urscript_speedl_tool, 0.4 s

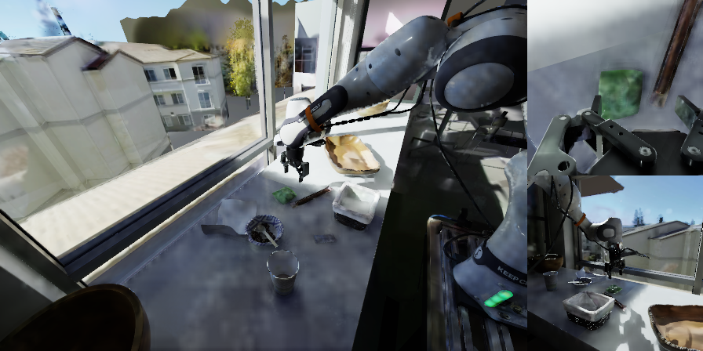R 104 503 724, -3 100 3, 62 4 -78, 88. Camera 615, -3 56 83, 100 6 0

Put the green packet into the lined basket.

speedl(in_tool([-0.006, -0.015, 0.033, -0.01, 0.00, 0.02]), a=5)
rq_move(1)
